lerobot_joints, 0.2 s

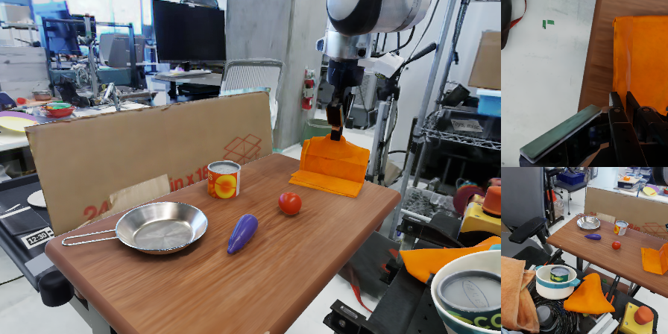R joints -21 31 -2 -112 -6 146 -31, 576 -257 105, 2 -9 -100, -23 97 -9, 9. Camera 259 409 300, 60 -71 -38, -74 -67 6
{"j1.pos": -21.5, "j2.pos": 30.6, "j3.pos": -1.7, "j4.pos": -111.7, "j5.pos": -6.3, "j6.pos": 145.7, "j7.pos": -31.0, "grip.pos": 10}

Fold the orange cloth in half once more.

{"j1.pos": -21.5, "j2.pos": 30.7, "j3.pos": -1.7, "j4.pos": -111.6, "j5.pos": -6.3, "j6.pos": 145.7, "j7.pos": -31.1, "grip.pos": 0}
